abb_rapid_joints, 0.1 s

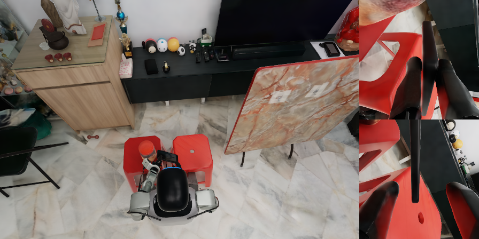R joints -4 -16 56 13 -33 21 -33, 266 -14 111, 94 24 -24, 32 -42 85, 46. L joints 3 9 -19 -1 -80 5 18, 313 86 136, 85 -23 -47, 34 -44 83, 12. Camera -129 -22 1289, 54 -3 -84, -5 -100 0
T_ROB_R: MoveAbsJ [-3.5,-16.5,56.3,13.0,-32.5,21.2,-33.5], vmax, fine, tool0;
T_ROB_R: g_MoveTo 46.2;
T_ROB_L: MoveAbsJ [3.5,9.1,-19.0,-1.1,-79.9,4.6,18.1], vmax, fine, tool0;
T_ROB_L: g_MoveTo 12.3;

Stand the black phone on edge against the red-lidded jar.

T_ROB_R: MoveAbsJ [-0.3,-20.2,56.5,7.7,-33.2,21.5,-33.6], vmax, fine, tool0;
T_ROB_R: g_MoveTo 47.2;
T_ROB_L: g_MoveTo 0.0;
